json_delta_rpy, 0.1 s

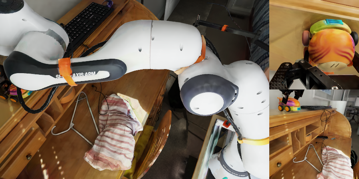R 798 242 462, 44 11 -89, -25 97 0, 76. Camera 236 414 963, 29 -54 -79, -88 -47 0

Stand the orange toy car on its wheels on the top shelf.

{"arm": {"rotation": {"roll": -0.1, "pitch": 0.1, "yaw": -0.2}, "grip": 1.00}}
